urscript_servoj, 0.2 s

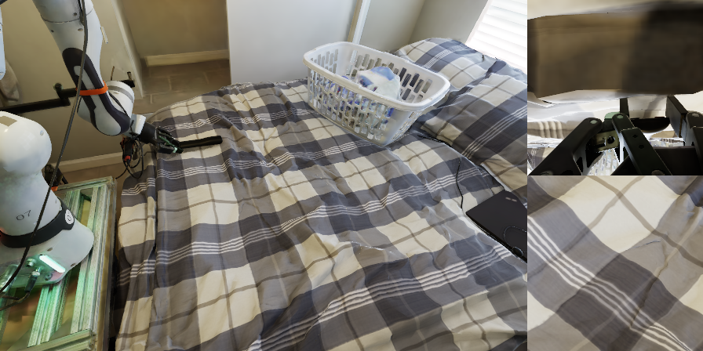R joints 64 33 1 -134 -104 134 165, 318 385 102, 75 -1 -66, 2 100 1, 41. Camera 340 -493 779, 26 66 -71, 94 -33 3
servoj([1.1113, 0.5755, 0.0154, -2.3432, -1.8065, 2.3435, 2.8883])
rq_move(138)

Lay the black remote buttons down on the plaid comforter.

servoj([1.0992, 0.6083, 0.0214, -2.3259, -1.8085, 2.3572, 2.8870])
rq_move(59)
